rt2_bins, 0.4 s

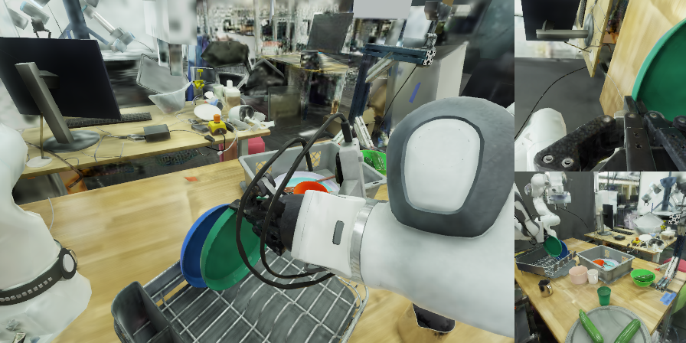R 468 520 278, 81 49 -33, -24 -24 -94, 3. Camera 161 584 546, 81 -25 -54, -28 -96 2

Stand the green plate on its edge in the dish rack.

0 128 128 118 128 128 128 254
